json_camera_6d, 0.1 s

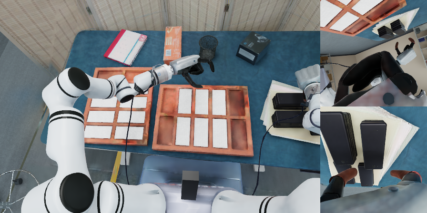R 561 -61 804, 37 42 83, 7 -90 43, 65, tips -6 81 134, -13 139 147, -18 83 83, -33 84 73, -48 86 62. L 171 -106 775, 81 58 6, 58 -81 4, 66, tips 12 82 131, 27 138 147, 33 80 94, 46 78 77, 62 74 66. Camera 889, -12 -44 -89
{"right": {"position": [0.561, -0.061, 0.804], "rotation": [-0.927, 0.101, 0.362, 0.069, -0.901, 0.429], "gripper": 0.065, "thumb": [-0.006, 0.081, 0.134], "index": [-0.013, 0.139, 0.147], "middle": [-0.018, 0.083, 0.083], "ring": [-0.033, 0.084, 0.073], "little": [-0.048, 0.086, 0.062]}, "left": {"position": [0.171, -0.106, 0.775], "rotation": [-0.075, -0.006, 0.997, 0.582, -0.812, 0.039], "gripper": 0.066, "thumb": [0.012, 0.082, 0.131], "index": [0.027, 0.138, 0.147], "middle": [0.033, 0.080, 0.094], "ring": [0.046, 0.078, 0.077], "little": [0.062, 0.074, 0.066]}}

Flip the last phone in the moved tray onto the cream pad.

{"right": {"position": [0.560, -0.066, 0.794], "rotation": [-0.926, 0.102, 0.362, 0.069, -0.900, 0.431], "gripper": 0.073, "thumb": [-0.006, 0.081, 0.134], "index": [-0.013, 0.138, 0.147], "middle": [-0.018, 0.083, 0.083], "ring": [-0.033, 0.084, 0.073], "little": [-0.048, 0.086, 0.062]}, "left": {"position": [0.171, -0.106, 0.775], "rotation": [-0.075, -0.005, 0.997, 0.583, -0.812, 0.040], "gripper": 0.072, "thumb": [0.012, 0.083, 0.131], "index": [0.027, 0.137, 0.147], "middle": [0.033, 0.080, 0.094], "ring": [0.046, 0.078, 0.077], "little": [0.062, 0.074, 0.066]}}
